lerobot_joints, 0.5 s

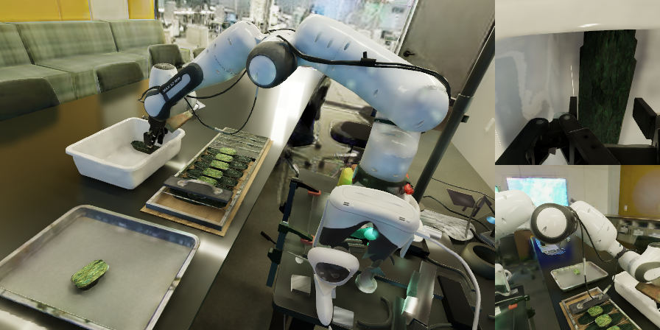R joints 1 71 -12 -63 12 146 -15, 805 -105 42, 23 -9 -97, -6 99 -11, 59. Camera 123 716 586, 28 -82 -50, -92 -38 12
{"j1.pos": 1.4, "j2.pos": 70.6, "j3.pos": -12.2, "j4.pos": -62.7, "j5.pos": 12.0, "j6.pos": 146.2, "j7.pos": -14.6, "grip.pos": 67}

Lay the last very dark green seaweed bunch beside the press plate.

{"j1.pos": 0.7, "j2.pos": 74.4, "j3.pos": -11.9, "j4.pos": -58.9, "j5.pos": 12.1, "j6.pos": 147.4, "j7.pos": -14.6, "grip.pos": 66}
